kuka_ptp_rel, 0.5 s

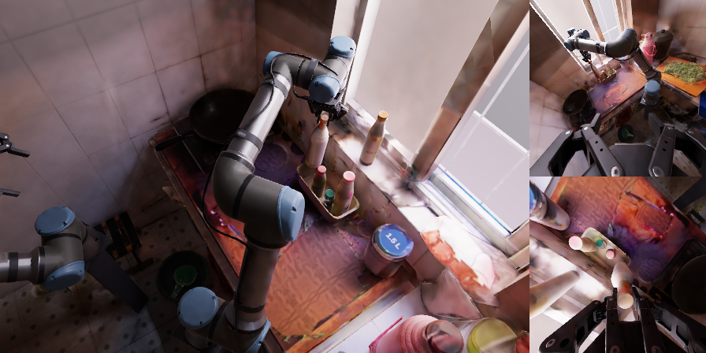R joints -85 -120 -48 -100 93 175, 712 -342 354, 0 6 -100, -17 98 5, 30. L joints -130 -34 -88 -102 86 25, -9 91 634, 50 -54 -68, -85 -47 -25, 88. Camera -153 -593 1291, 49 28 -82, 49 -87 0

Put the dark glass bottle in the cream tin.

R: PTP_REL {A1 0.01, A2 0.33, A3 -1.24, A4 0.93, A5 0.01, A6 -0.01}
R: GRIP(0.0)
